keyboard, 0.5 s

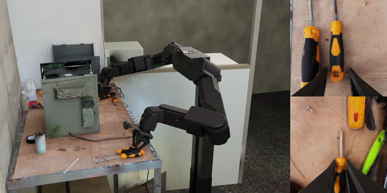R -287 768 2078, -28 93 -25, -66 0 75, 18. L -42 762 1406, -41 90 -12, -28 0 96, 39. Base. Camera 783, 0 34 94, 100 0 0

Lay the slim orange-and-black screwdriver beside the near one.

R> d20 r35 s35 k7 l3 x18 L> a6 r51 w32 i5 q1 j7
